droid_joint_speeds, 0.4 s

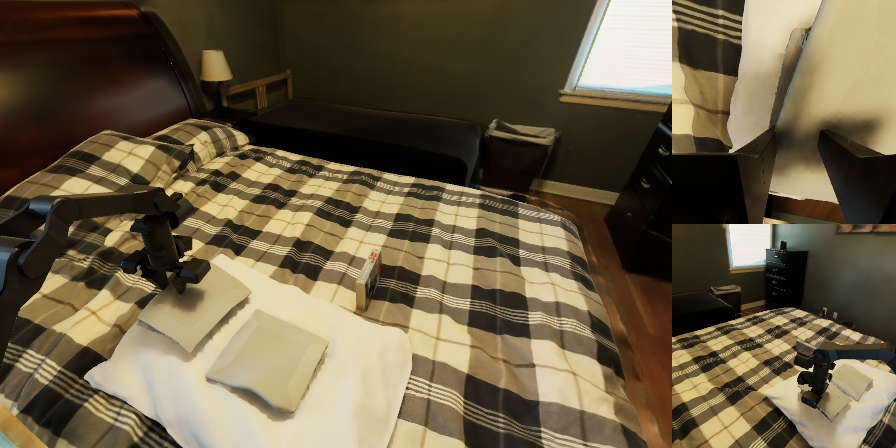R joints 17 136 111 -68 0 0, 426 133 129, -4 -1 -100, 30 -95 -1, 30. Camera 101 -466 697, 74 38 -55, 47 -89 1

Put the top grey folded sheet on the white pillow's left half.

[-0.01, 0.04, -0.12, 0.16, 0.00, -0.01, 1.00]
